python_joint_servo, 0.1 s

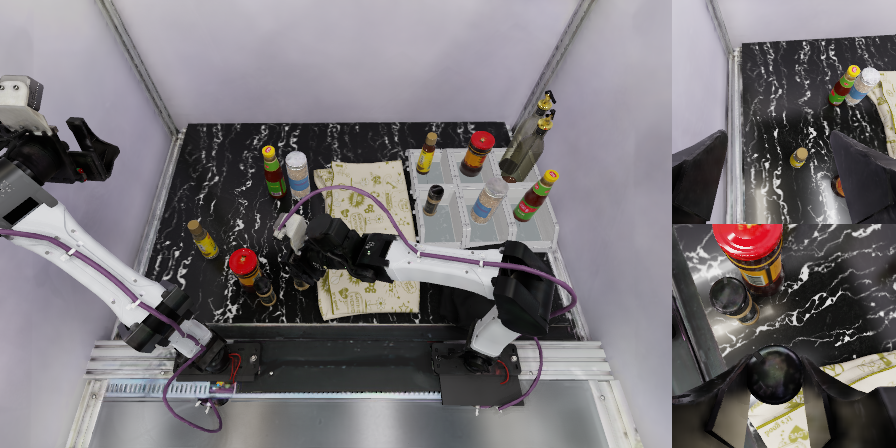R joints 66 92 66 -10 -4 -1, 177 113 160, 28 76 -59, 93 -35 -2, 40. L joints 55 82 127 -78 57 28, 249 439 475, 95 -9 -30, -9 -100 1, 86. Camera -189 13 951, 51 1 -86, 0 -100 -1
right.servo_j([1.148, 1.611, 1.155, -0.179, -0.063, -0.019])
right.gripper.move(0.040)
left.servo_j([0.959, 1.430, 2.220, -1.358, 0.990, 0.484])
left.gripper.move(0.086)

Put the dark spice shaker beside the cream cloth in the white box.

right.servo_j([1.089, 1.472, 1.145, -0.265, 0.059, 0.050])
right.gripper.move(0.000)
